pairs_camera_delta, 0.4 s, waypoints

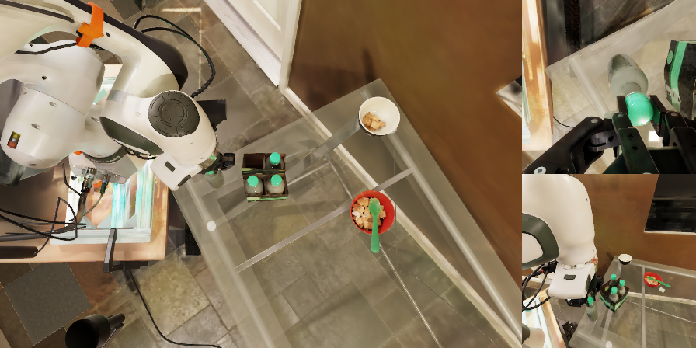R -124 -13 810, -1 20 98, 100 -3 2, 26. Camera 956, 0 -21 -98

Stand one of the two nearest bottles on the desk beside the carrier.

position x=+2 y=+4 z=+8 rotation rx=-0.7 ry=+0.7 rz=+0.4 grip=-26
